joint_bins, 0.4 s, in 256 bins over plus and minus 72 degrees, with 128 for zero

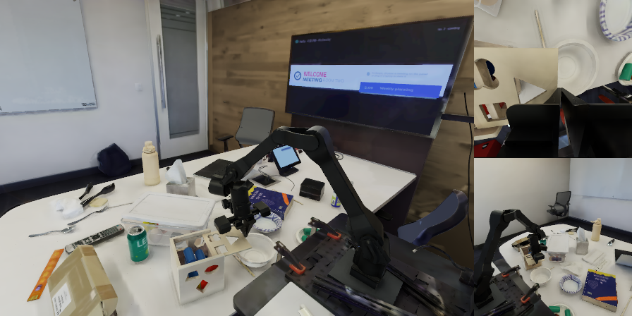R joints 16 128 82 -50 6 35, 356 84 138, -8 -14 -99, -31 -94 16, 0. Camera -87 566 659, 67 -65 -35, -68 -73 4

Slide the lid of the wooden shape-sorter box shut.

140 142 154 115 126 140 0
